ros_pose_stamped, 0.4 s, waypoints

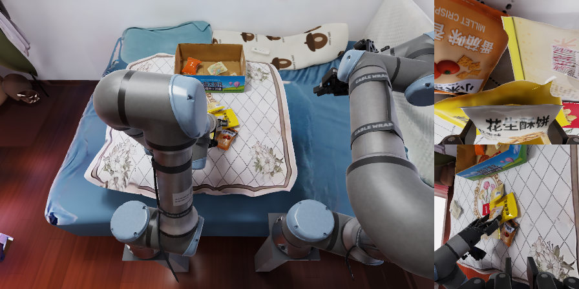R 388 -330 330, 23 65 -73, 1 -75 -66, 20. L 485 22 40, 62 -16 -77, 14 99 -9, 77. Camera -192 -9 931, 53 2 -85, 0 -100 -2
right_pose: {position: {x: 0.3876, y: -0.3298, z: 0.3296}, orientation: {x: -0.928, y: 0.035, z: -0.108, w: 0.354}}
right_gripper: {position: 0.0202}
left_pose: {position: {x: 0.4847, y: 0.0219, z: 0.0400}, orientation: {x: 0.052, y: 0.939, z: -0.066, w: 0.334}}
left_gripper: {position: 0.0769}

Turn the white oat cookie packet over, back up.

right_gripper: {position: 0.0204}
left_pose: {position: {x: 0.4853, y: 0.0211, z: 0.0400}, orientation: {x: 0.050, y: 0.939, z: -0.072, w: 0.334}}
left_gripper: {position: 0.0672}
